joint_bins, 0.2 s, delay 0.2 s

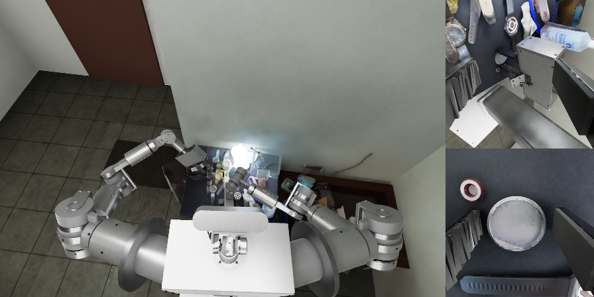R joints 137 -97 -143 -47 31 89 -32, 318 -2 17, 0 5 -100, 100 3 0, 52. L joints 35 66 -29 -69 -95 74 -35, 457 118 207, -33 -68 -66, -10 -67 74, 56. Camera -172 11 1486, 52 2 -86, 3 -100 0

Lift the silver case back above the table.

128 128 128 129 128 127 128 123 128 128 128 128 128 128 128 148
